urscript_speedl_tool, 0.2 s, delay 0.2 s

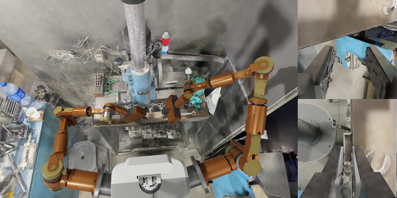R 90 1001 431, -37 93 -4, -8 1 100, 5. L -41 1034 427, 68 73 2, 73 -68 5, 24. Camera 1084, -1 87 49, 100 1 0

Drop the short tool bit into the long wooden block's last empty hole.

speedl(in_tool([0.000, 0.000, 0.000, 0.00, 0.00, 0.00]), a=5) # right
rq_move(255) # right
speedl(in_tool([-0.010, 0.142, 0.059, -0.69, 0.09, 0.02]), a=5) # left
rq_move(181) # left
